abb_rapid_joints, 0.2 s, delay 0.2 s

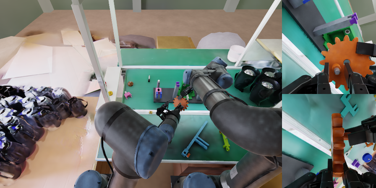R joints -92 -101 -103 -78 123 131, 496 -234 198, -14 56 -82, -64 58 51, 15. L joints -128 -116 -130 39 101 -78, 437 -216 167, 81 -39 -45, 24 -47 85, 27. Camera -85 -1 914, 65 2 -76, 3 -100 -1
T_ROB_R: MoveAbsJ [-91.6,-100.8,-102.5,-77.7,123.4,131.3], vmax, fine, tool0;
T_ROB_R: g_MoveTo 15.3;
T_ROB_L: MoveAbsJ [-128.4,-115.7,-130.2,38.7,101.5,-77.8], vmax, fine, tool0;
T_ROB_L: g_MoveTo 26.9;

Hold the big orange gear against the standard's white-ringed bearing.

T_ROB_R: g_MoveTo 0.3;
T_ROB_L: MoveAbsJ [-129.4,-112.2,-133.4,38.2,102.3,-78.3], vmax, fine, tool0;
T_ROB_L: g_MoveTo 26.8;
